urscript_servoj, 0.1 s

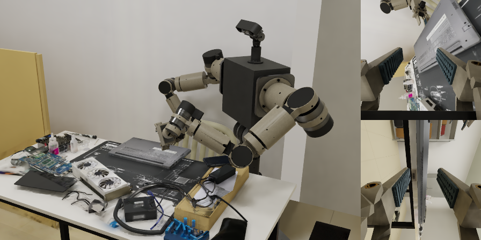R joints 163 -53 -73 110 -79 -91 -124, 358 -221 14, 75 66 0, 0 0 100, 40. L joints -141 -91 124 -73 -81 78 131, 468 56 159, -12 -89 -45, -13 46 -88, 51. Camera 948 1613 831, -32 -88 -34, -94 34 0
servoj([2.8371, -0.9299, -1.2805, 1.9191, -1.3802, -1.5817, -2.1672]) # right
rq_move(120) # right
servoj([-2.4669, -1.5921, 2.1725, -1.2736, -1.4132, 1.3628, 2.2938]) # left
rq_move(81) # left

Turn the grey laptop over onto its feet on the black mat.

rq_move(115) # right
servoj([-2.4952, -1.5701, 2.0689, -1.1745, -1.5679, 1.4917, 2.4646]) # left
rq_move(48) # left
